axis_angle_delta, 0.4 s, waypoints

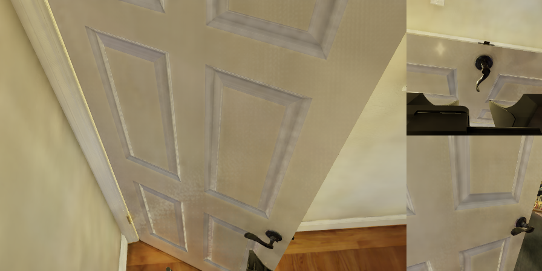R 325 215 145, 95 -30 -1, -5 -12 -99, 74. Camera -62 424 1370, 61 -6 -79, -10 -100 0

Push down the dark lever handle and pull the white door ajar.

position: -1.7 0.1 1.7; rotation: 0.23 -0.12 0.97 6.0; gripper: 7.4
